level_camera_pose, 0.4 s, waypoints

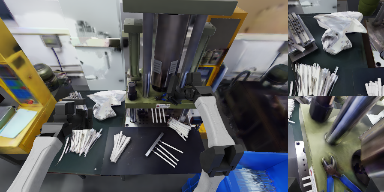R 159 565 526, -67 56 48, 29 -40 87, 34. L -289 624 383, 0 67 74, 100 -1 1, 74. Camera 909, 2 72 69, 100 -3 0
R540641381433556548529460587034 L428656346500567574600499501074

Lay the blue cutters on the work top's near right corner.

R539645381433558546529464588034
